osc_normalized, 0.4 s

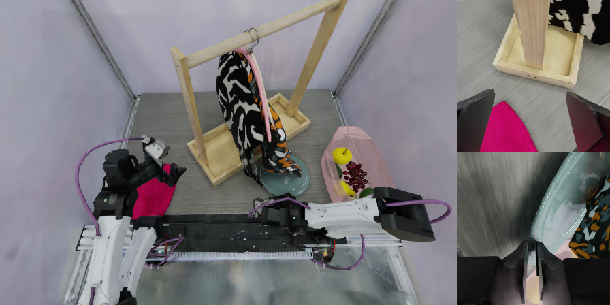R 145 -206 29, 71 1 -71, 70 4 71, 10. L 213 216 234, 72 -60 -35, -66 -74 -8, 86. Camera -113 16 852, 50 2 -87, -1 -100 -2

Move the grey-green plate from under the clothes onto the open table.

[-0.358, 0.100, 0.192, -0.038, 0.007, 0.029, 1.00, 0.000, 0.000, 0.000, 0.000, 0.000, 0.000, -1.00]
